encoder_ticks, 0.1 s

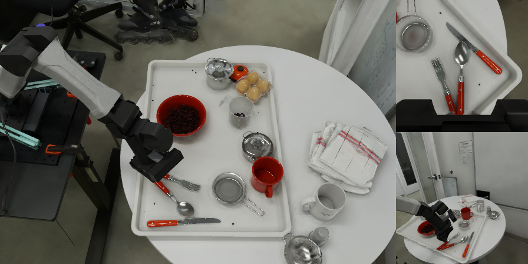R joints -19 127 86 -26 7 18, 432 -156 92, 33 -24 -91, -62 -79 -1, 32. Camera 599 -579 1030, -5 52 -85, 100 9 0
1832,3493,3024,1753,2127,2250,32

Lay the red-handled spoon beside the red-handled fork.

1826,3501,3023,1741,2126,2256,32
